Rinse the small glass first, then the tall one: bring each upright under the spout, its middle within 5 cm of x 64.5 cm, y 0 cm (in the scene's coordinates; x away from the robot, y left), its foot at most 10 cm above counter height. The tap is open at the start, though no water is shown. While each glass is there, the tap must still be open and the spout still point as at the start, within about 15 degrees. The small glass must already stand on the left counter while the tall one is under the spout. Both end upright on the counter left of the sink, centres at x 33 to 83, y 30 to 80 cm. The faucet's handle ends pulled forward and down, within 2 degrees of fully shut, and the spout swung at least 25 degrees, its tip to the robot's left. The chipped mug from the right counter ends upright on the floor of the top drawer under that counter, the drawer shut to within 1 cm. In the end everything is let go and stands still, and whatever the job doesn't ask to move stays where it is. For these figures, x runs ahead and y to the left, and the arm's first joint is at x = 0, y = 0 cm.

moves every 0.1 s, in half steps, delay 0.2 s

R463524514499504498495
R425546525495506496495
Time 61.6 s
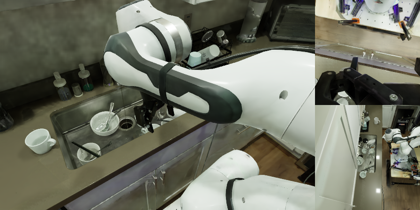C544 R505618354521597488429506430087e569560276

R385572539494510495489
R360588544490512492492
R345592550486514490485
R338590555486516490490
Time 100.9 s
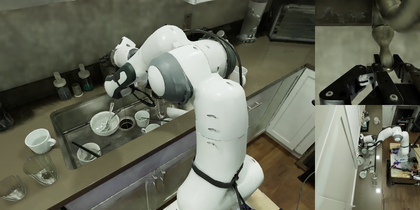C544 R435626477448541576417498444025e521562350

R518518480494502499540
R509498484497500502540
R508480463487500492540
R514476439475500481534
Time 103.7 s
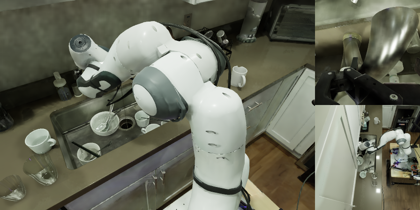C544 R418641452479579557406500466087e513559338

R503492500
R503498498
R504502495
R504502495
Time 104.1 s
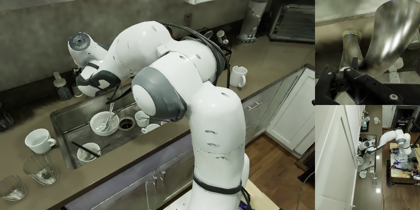C544 R418640453479579558406500466087e513559338

R504502495
R504502495
R504502495
R504502495
R504502495
R504502495
R508466477504500502500
R513430459508502504500
R542412449503504508500
R573408444497504509500
R630434456481502511500
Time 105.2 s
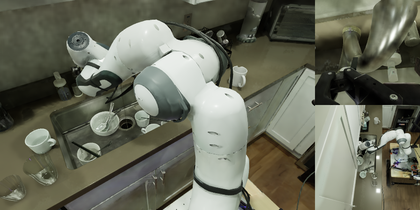C544 R418634451478577560406500466087e517557335

R673460465469500512500
R696480470460496513493
R700486472459496514493
R690484468460494516491
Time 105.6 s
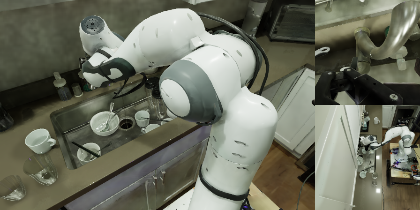C544 R439625448475582552405491469085e530551328

R677480467461494517500
R670478467464494518493
R665476470465494520500
R664476476468496520494
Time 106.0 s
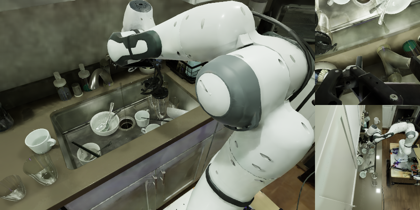C544 R469624445470590533406479472075e545549321

R661476483468498520500
R661480490472500519494
R660478498475502520500
R658480507479506519494
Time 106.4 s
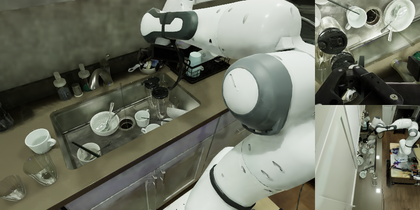C544 R497623441463592516408467477068e555549317

R659482511481508518500
R661486517484510516493
R663490523488512514500
R664496529489516512494
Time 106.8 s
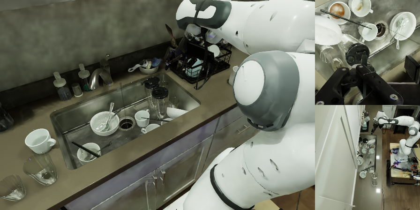C544 R523623438456590505411457486061e559550316

R665500534491518511500
R667506540494520509494
R670512545496522505500
R672518548498522504495
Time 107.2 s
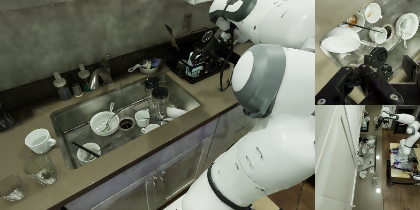C544 R549625438449586503414449497054e558550320

R674522550498524501500
R676530553500526497495
R680536555502526496500
R680542555500526497494
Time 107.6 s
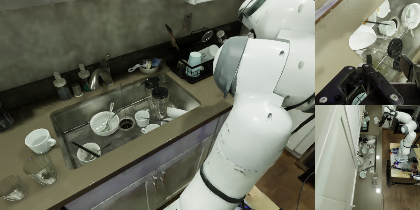C544 R574629439444582509418443510047e553552333

R683546553500526497500
R683554553500528497495
R681560554500528497500
R675570556503530498495
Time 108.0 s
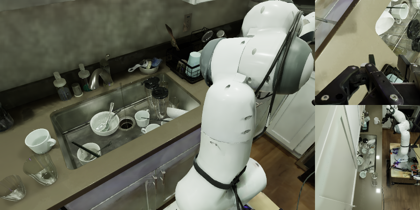C544 R600635442445581518422442524040e552559349

R673576555506532498500
R665592555508536497494
R659604557509540496500
R648622562514548492500
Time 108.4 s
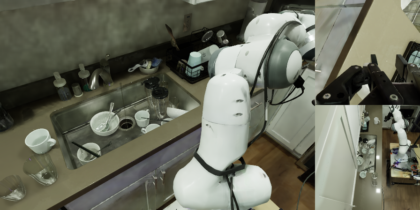C544 R624645445448581529428441537034e560569362

R633636565518554490500
R606654565520560486500
R583668559522564487500
R558674552524566486500
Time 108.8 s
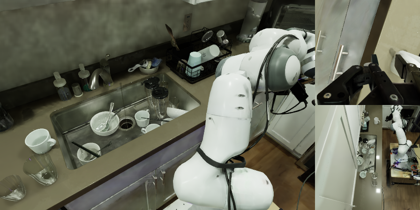C544 R644664452461579547437440550033e567578369

R544676542523564484500
R536658531520558483500
R534640525517552483500
R531590513511536488500
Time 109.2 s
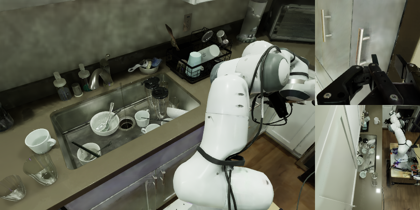C544 R650690460483574565452436560033e566584375

R527546503506522491500
R524514500504512492500
R526496502504508492500
R521496502503506493500
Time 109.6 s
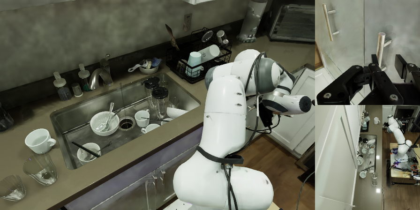C544 R651702461494572569458436564033e565589378

R520496501504506495500
R514498502504504495500
R509498503
R504500502
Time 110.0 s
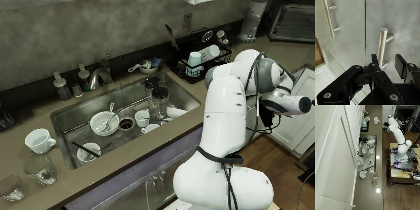C544 R653701461497572569458436565033e565589378

hold
hold
hold
hold
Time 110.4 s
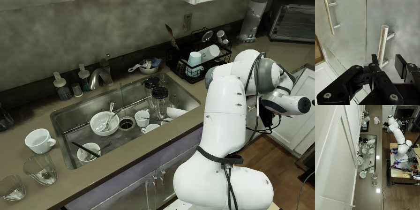C544 R654702461498572570458436565033e565589378

hold
hold
hold
hold
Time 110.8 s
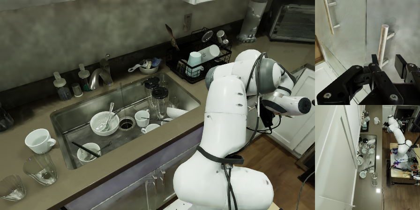C544 R654701461498571570458436564033e565589378

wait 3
R502524520
R503546542
R507562556
R512576560
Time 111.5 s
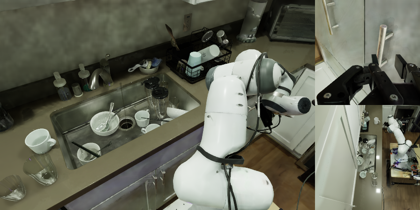C544 R653702463498571571458435563033e566591379

R515568546
R516552533
R515534519
R514520512
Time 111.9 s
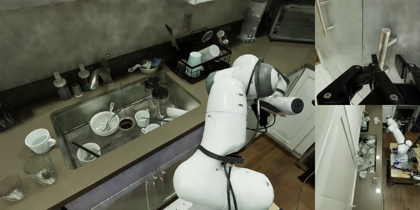C544 R653709470497571571457435563033e568597381

R510514508
R508512504
R505514504497504502467
R505516504497504502467
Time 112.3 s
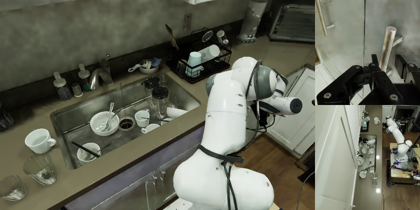C544 R654710471498570571456435563033e568599382

R504516502497502502471
R504514502498502501481
R502508503498500501487
R502508503498500501487
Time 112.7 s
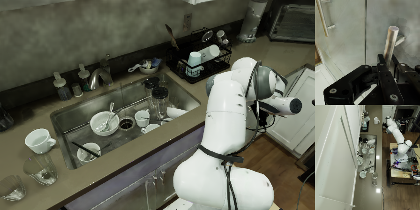C544 R655711471498571570458436564013e568600382

R528508466494500499487
R550508428489500495490
R574510392487500492490
R597510359483500490490
R612510336481502487490
R618510327480502485490
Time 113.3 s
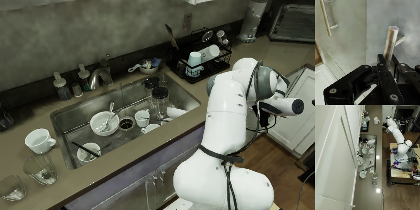C544 R658711466498572569458436564013e570599381

R614508335479502483490
R605508346479502483490
R577508387482500485490
R552508425488498489490
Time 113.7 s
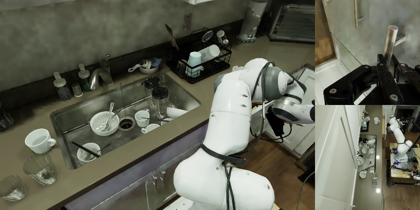C544 R671711447501576565456442569013e575597379

R530508459491498491490
R516508481493496493490
R510508490494496495490
R510508490494496495490
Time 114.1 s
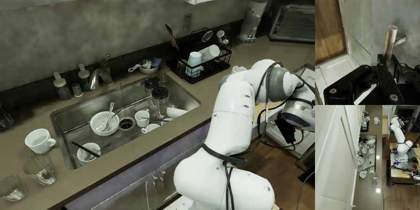C544 R676711438503578562456445571013e577596377

R510508490494496495490
R510508490494496495490
R510508490494496495490
R510508490494496495490
R510508490494496495490
R510508490494496495490
R510508490494496495490
R510508490494496495490
R510508490494496495490
R510508490494496495515
R509508489494496495515
R509508489494496495515
R503504491495496496506
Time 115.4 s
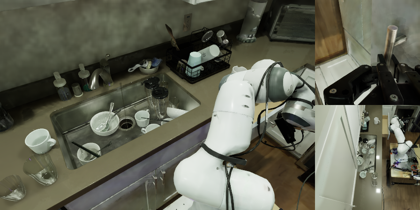C544 R677711438505579562455446572021e577596377

R501466480491494501500
R500428468489492505500
R508384480474490516500
R510350498462488526500
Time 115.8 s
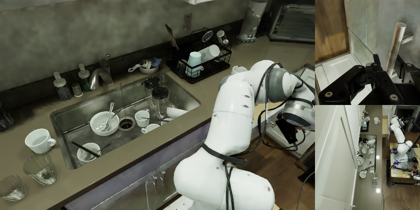C544 R679711437504582558451451572028e578596377

R501326526456484531500
R492320547453482528500
R463336562461480515500
R442352567467480501500
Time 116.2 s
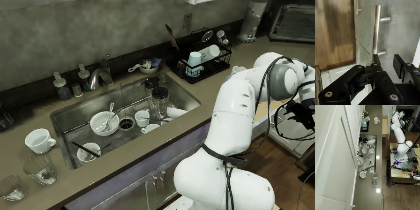C544 R681687438490592539448462576028e578593375

R414372572476480490500
R392380576483480483500
R377384576489478481500
R375384573491478480500
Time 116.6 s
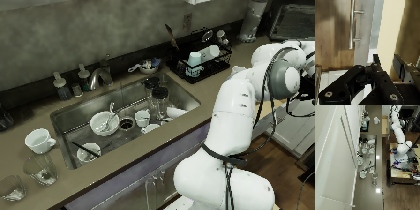C544 R674666450493597525436476574028e575590374

R378394570493480480500
R379406568495482482500
R379432572496484483500
R380452579495484486500
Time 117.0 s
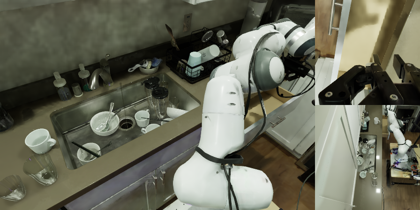C544 R658649465504598519424490564028e563585376

R385486583498488490505
R390508587497490492505
R404526582498492494507
R415538577498494494500
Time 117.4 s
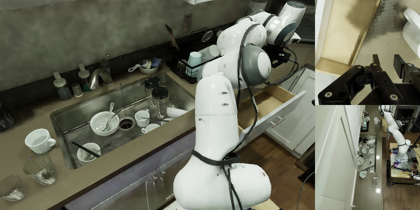C544 R640644479510598519418498556033e554583377

R447530549
R468518525
R487506506
R493496497
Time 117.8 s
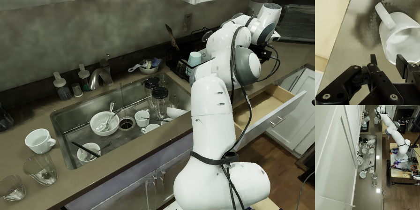C544 R631649489513597519415501553036e551586379

R494494495
R491494494
R491496494
R491496494
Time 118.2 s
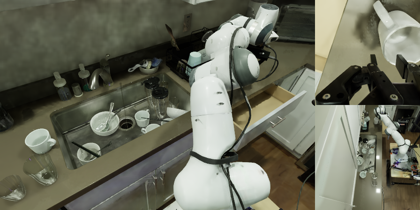C544 R631649489514597519415501553036e550587380

R491498494
R491498494
R491498494
R492498496
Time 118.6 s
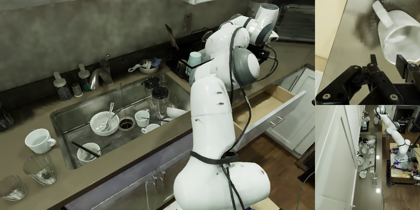C544 R631649489514597519416501555036e551587380

R493500497
R496502498
hold
hold
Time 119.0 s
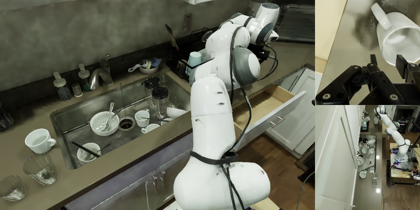C544 R630649489512597519416500554036e551587380

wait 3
R501526494
R501550492
R501562492
R504566492
R504548495
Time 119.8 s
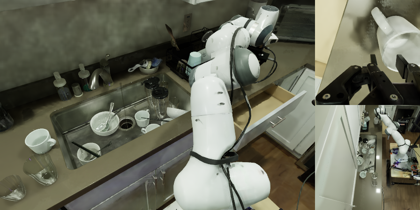C544 R630654487511598517417499555036e550587380

R503530498502496496500
R504512502504496495500
R506504505504496495500
R506500505504496495464
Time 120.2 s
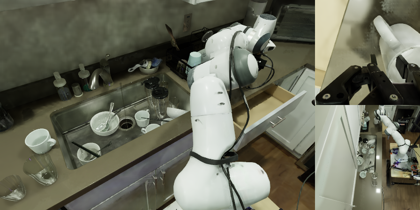C544 R629660486510598517417499556036e549587380

R506498505504496495464
R506496505504496495468
R506496505504496495477
R505496504502496496487
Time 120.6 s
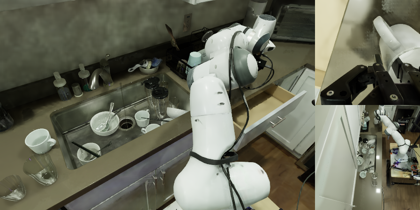C544 R629660486511598517417500556013e549587380

R504496502503496498493
R511462495503502498493
R516428489503506498493
R528422473502526499493
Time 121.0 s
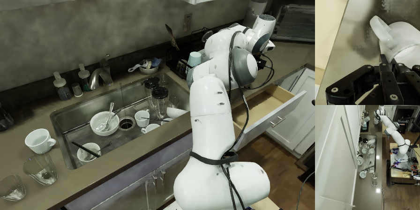C544 R630660486512598517416500555007e549586380

R535426459500544500493
R542450441500568503493
R548474430498584501493
R553488422498594501493
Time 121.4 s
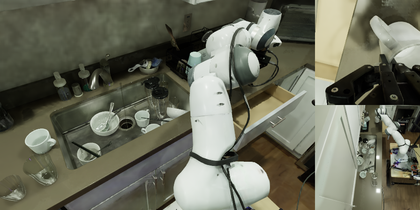C544 R636651482516597517427500568007e549584378

R556492419498598501493
R557488421497598500493
R559486424498598497493
R560492429498596497493
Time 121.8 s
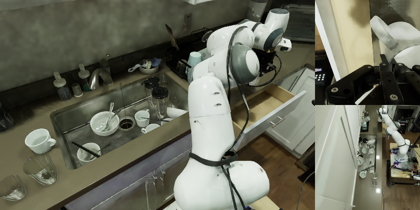C544 R645651469519598508466499594007e548583378

R559498434498596497493
R558518440495590496493
R559534444495586496493
R550568460495574496493
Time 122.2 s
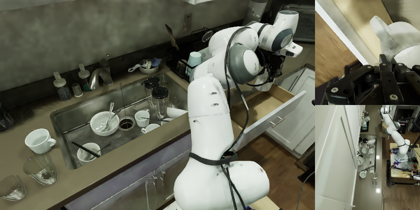C544 R653653457520598498514499599007e550585379

R542596473497562495493
R520632498498538497493
R505660518500518497493
R499666530502508496493
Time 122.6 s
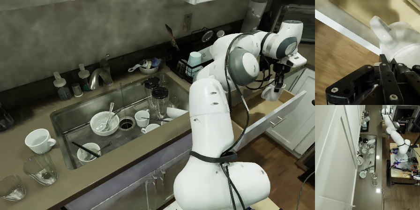C544 R658666449518598489544502590007e552591382

R500662532502504496493
R504632527505504497493
R512604524506504498493
R515566519506504498493
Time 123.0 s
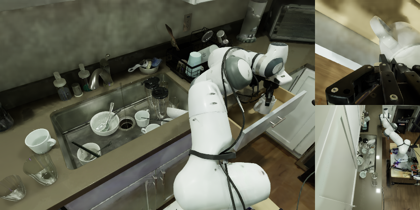C544 R656692451519597487545503589007e552600386

R515538519507504500493
R514514520507504500493
R512502521507504500493
R510498522507504500493
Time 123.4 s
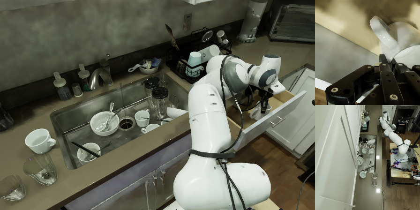C544 R657702451520597486545503589007e553605388

R509498520507504500493
R509498520507504500493
R509498520506504501493
R510498518506504501493
R509500513
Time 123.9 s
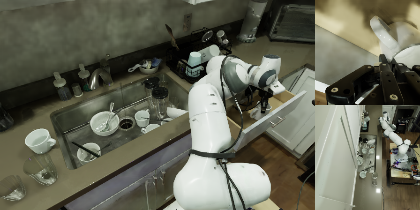C544 R657702452520597488545502589007e553605388

R507500510
R505502507
R501502504
hold
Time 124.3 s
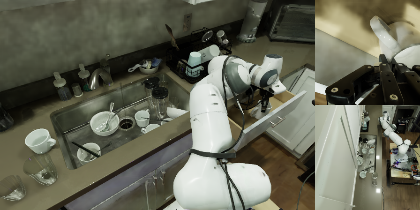C544 R658701453520597490547500589007e554606388

hold
R498500497
R497498495
R497498495
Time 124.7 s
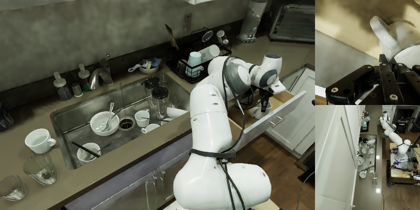C544 R658702454520597490546500589007e555606388

R497498495
R498498497
R498498497
R498498497
R499496498
R500496497
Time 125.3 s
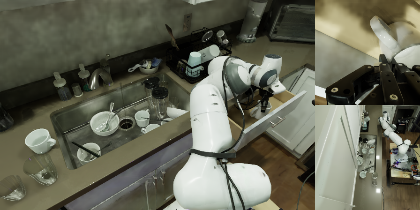C544 R658702454520597489546500589007e555606388

R500496497500500500527
R499496498500500500527
R499496498500500500525
R494502499498500501516
R494462495500500503507
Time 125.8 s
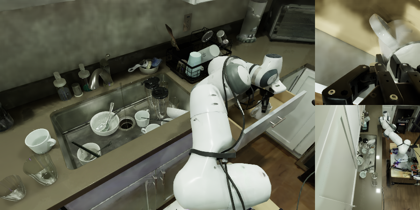C544 R659701454520597489547500588027e555606388

R499420491
R507382478503506505500
R512362465505510507500
R525390434511524516490
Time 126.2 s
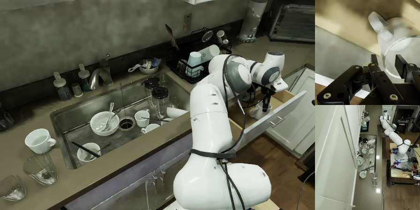C544 R659693453519598490548499588034e555602386

R537430406518536526490
R548482384524546534482
R552518378529552538488
R540554397534546538482
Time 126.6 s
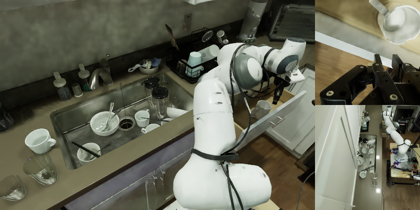C544 R666677443509599495560498580020e560593381

R528576417535540536490
R506602457533524530490
R491618484532510524500
R477610516528502519500
